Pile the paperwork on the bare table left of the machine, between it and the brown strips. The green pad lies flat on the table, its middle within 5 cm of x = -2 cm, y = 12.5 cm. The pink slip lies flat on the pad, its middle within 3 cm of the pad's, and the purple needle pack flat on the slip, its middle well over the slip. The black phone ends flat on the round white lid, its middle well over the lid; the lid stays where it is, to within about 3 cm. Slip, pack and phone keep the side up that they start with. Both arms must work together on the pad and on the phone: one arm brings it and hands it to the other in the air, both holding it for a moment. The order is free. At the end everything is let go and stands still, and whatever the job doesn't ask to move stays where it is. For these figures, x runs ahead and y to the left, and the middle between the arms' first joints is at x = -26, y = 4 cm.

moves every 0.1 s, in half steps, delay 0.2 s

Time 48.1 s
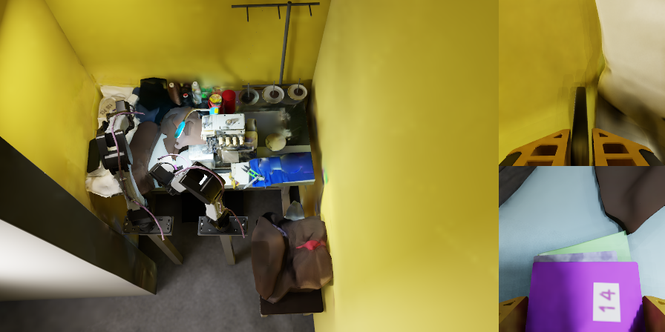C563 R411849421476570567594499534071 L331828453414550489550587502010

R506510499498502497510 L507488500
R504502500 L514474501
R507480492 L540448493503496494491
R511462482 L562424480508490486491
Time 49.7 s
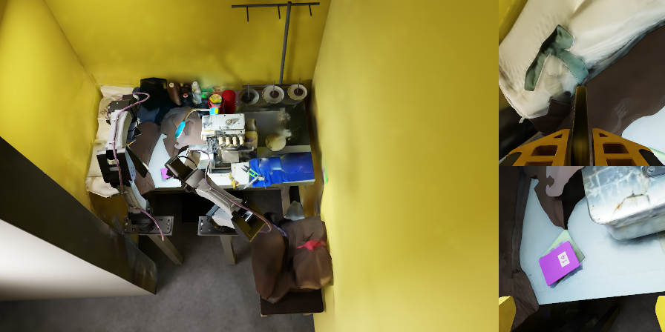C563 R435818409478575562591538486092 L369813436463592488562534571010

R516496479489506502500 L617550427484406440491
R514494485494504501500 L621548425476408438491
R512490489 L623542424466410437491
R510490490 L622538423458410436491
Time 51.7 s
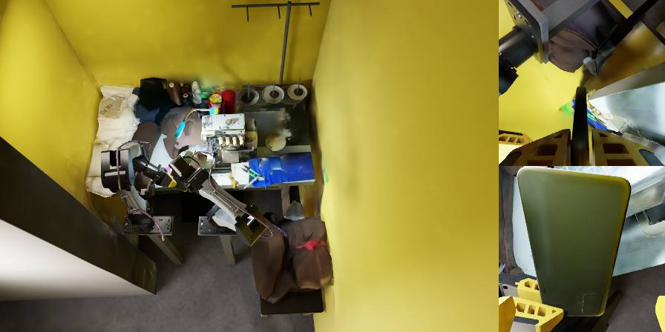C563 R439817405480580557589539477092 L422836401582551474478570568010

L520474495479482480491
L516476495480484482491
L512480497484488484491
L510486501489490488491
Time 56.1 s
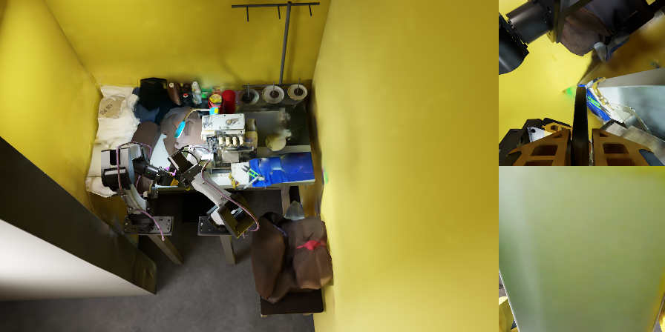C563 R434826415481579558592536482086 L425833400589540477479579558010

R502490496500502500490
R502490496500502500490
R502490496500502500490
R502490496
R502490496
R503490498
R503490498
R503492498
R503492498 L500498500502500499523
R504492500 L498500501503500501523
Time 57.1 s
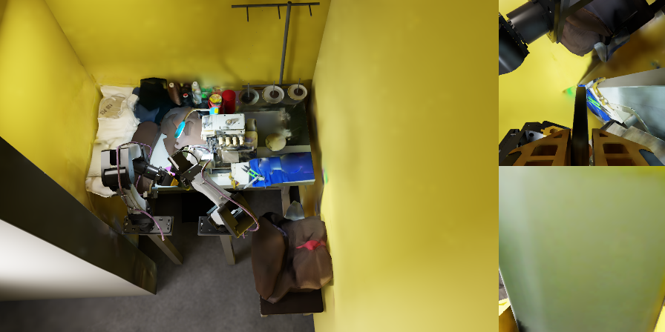C563 R434826415481579558592536482079 L425833400589540477480579558010

R503492501 L497498502503500501518
R495486507505500504490 L492498502
R491486512507500505490 L482492506
R491488512507500505490 L473488506501504502500
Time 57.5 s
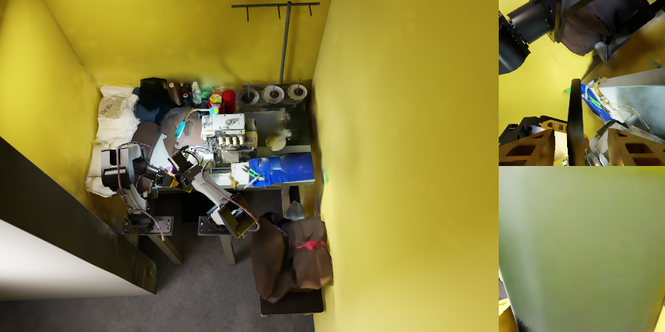C563 R436826413483581556592533480079 L425833400589540477480579558031

R494492510505500504490 L460484502507514508500
R494492510505500504490 L450484497511524512500
R508494502501500502490 L449488492527540519509
R522496494497500499490 L452496489537554525509
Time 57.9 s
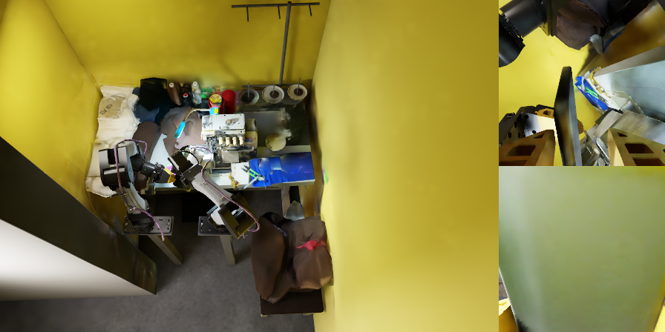C563 R435825414482580557592534480079 L421830405589541480479575563031

R560498479489504497490 L460498479542564529511
R593508460477506492490 L462500478547570529506
R627524440465508488490 L460496479552574530509
R641536425454508485490 L458490483555576531506
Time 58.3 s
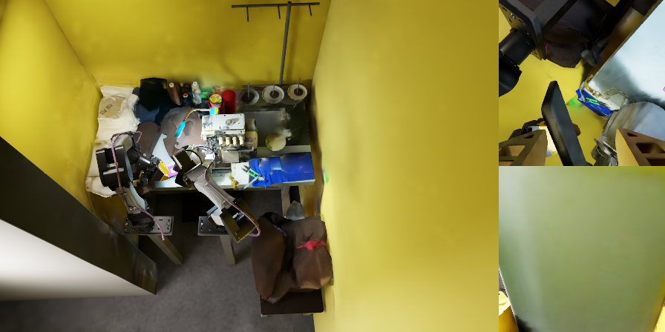C563 R440823415483579559590537477079 L414830408580555475487556582043

R646540425447506484490 L454486485555578531510
R640538426445502488490 L452484489554578529507
R630530445449496495490 L450484490552580530510
R622526464453490502490 L447482492552582530507
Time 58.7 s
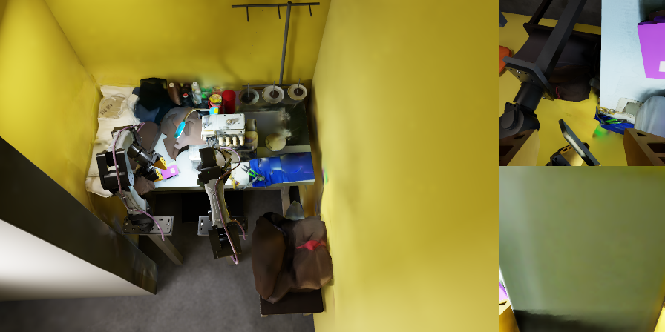C563 R467823410500586550585526455079 L410828410563572470512530595055

R614530489455482510490 L444478495553584532510
R610530510461478516490 L443474498553586532507
R604528537469476518490 L442472504551586533510
R603528554473478518490 L441470506551586535507
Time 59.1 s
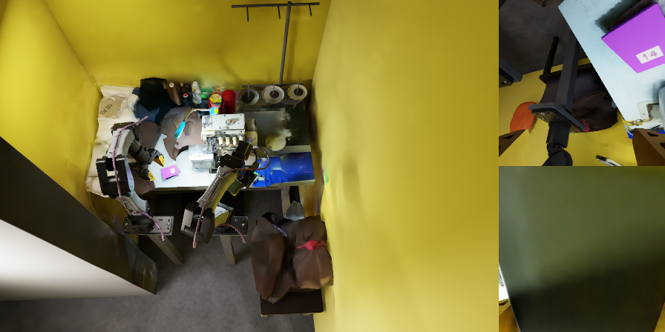C563 R494825408510595529580510440079 L404825411543586472543507590067

R598532573478478517490 L441468509551588535509
R596538583477482516490 L441468513553588536506
R590546587476484514490 L440466521554588538510
R585550587475488512490 L441464530557588539507
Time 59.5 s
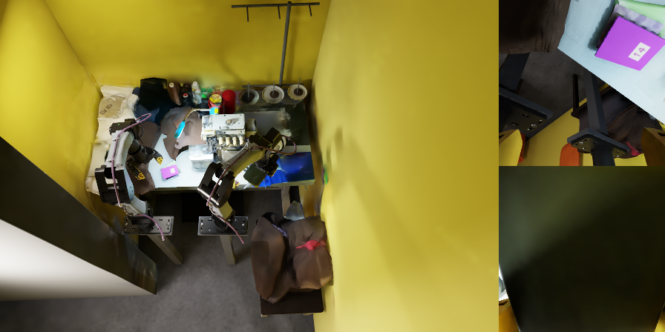C563 R515828420505598517583505444079 L399821412525595481574494567078

R571552575472490512490 L444466535554582538509
R553554559468492512490 L446468538552578537505
R523550528469494514490 L453476534544560532505
R500546504471494517490 L462484531535548528500
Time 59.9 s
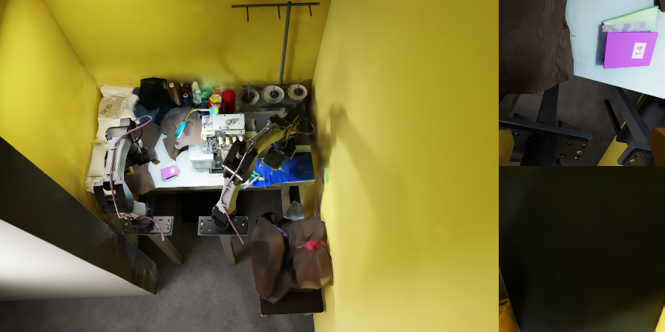C563 R535832441508599514585500448079 L394816412510599497594492532089

R475542480473494520490 L468492525525528523500
R464538470474494522490 L474496522517516518500
R459538466475494521490 L477498520515508514500
R460540467477494520490 L478498517515504514500
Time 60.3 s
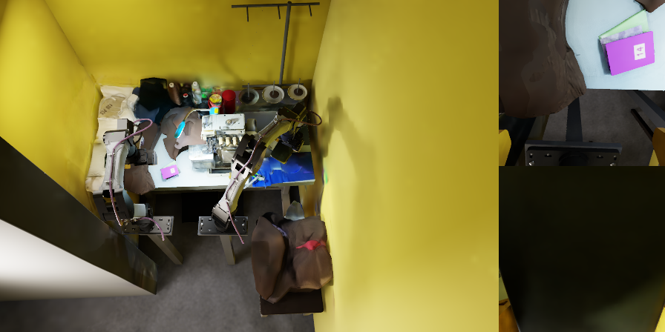C563 R543833448510599510585496448079 L392813414504600507599495509092

R461540469479496519490 L478498517515502514500
R462540471479496519490 L480498516514500513500
R465536472481496518490 L482496517511500512500
R472524475486498515490 L487496514509500508500
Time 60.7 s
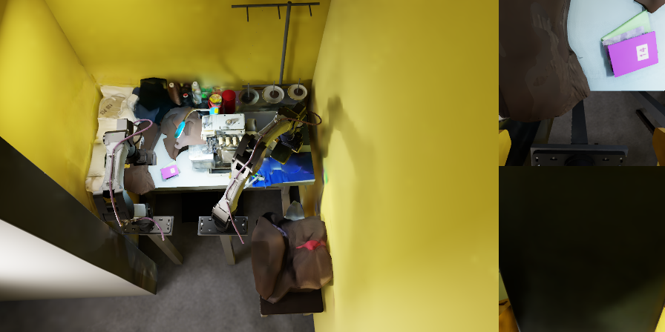C563 R541834447509599507586496448079 L391813414502600509600497506092

R480510482490498510490 L493498508505500504500
R489502488495500507490 L498500504
R492502493
R496502498
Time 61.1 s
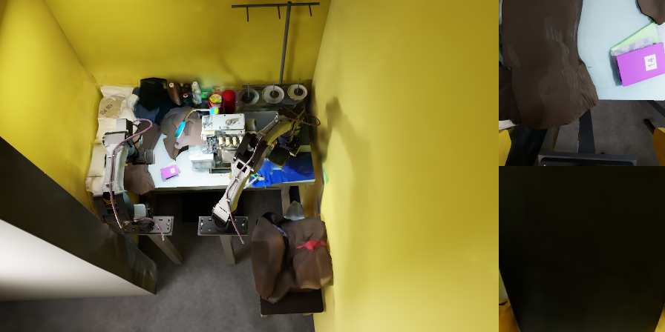C563 R538838444503600500587497450079 L389813416498599514600501506092

hold
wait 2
R495508524503498501490
R490516543503494501490
R486524568502490499490
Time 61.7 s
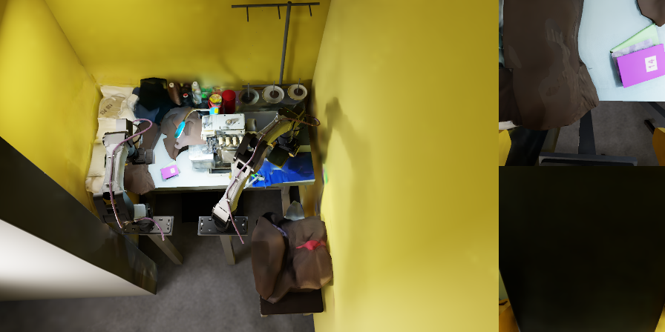C563 R538838443502600499587498450079 L388813416498599514600501506092

R482524584502488499490
R480526585504488500490
R482528577503490501490
R485530555
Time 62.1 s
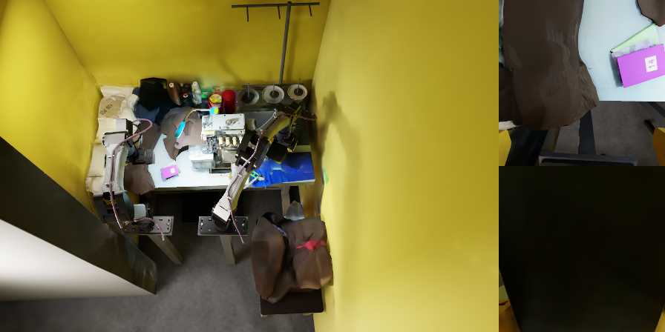C563 R536843453502600499590498456079 L388813416498599514600501506092

R492530542500498500490
R495526519
R498522508
R502510503
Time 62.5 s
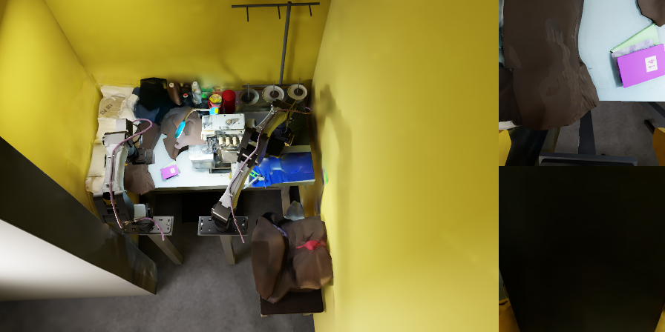C563 R533849462501600499592499461079 L388813416498599514600501506092

R502510503503504498490
R502508503503504498490
R502508503503504498490
R502508503503504498515
R502508503503504498515
R502504503503504498512
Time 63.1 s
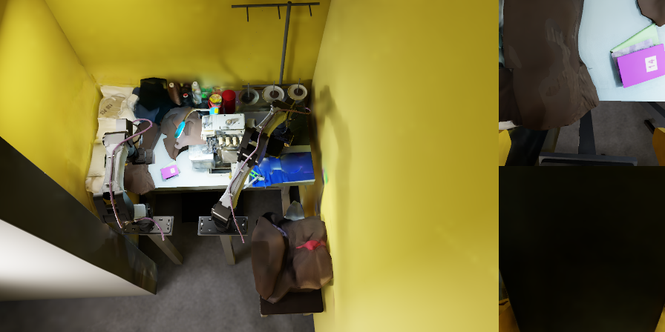C563 R533850462501600499592499461080 L388813416498599514600501506092

R504502502
R504482502
R504464502
R511402496510504494500
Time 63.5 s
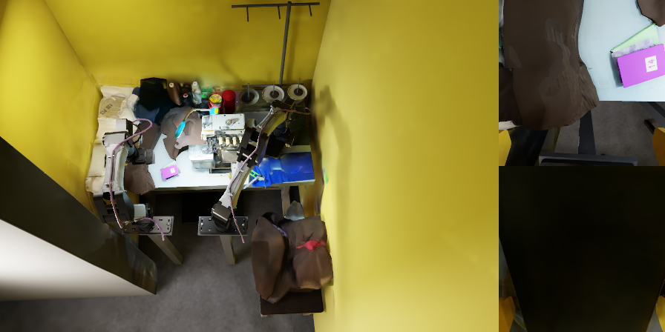C563 R533850462501600499592499461092 L388813416498599514600501506092

R517342490518504492500
R526314481530504485500
R532296472542502480500
R534328467538502482500
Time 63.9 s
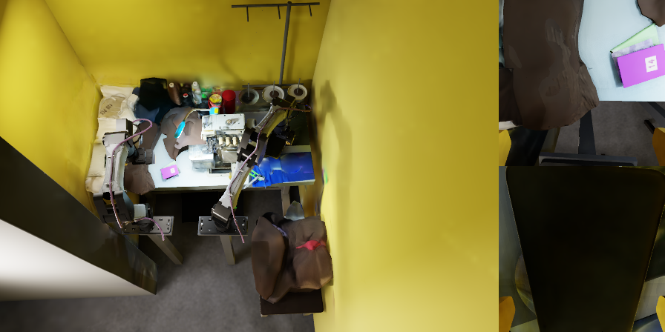C563 R533843463502600501592499461093 L388813416498599514600501506092

R531376473533502485500
R520440491520500491500
R509480499510498497500
R509482508510498494500
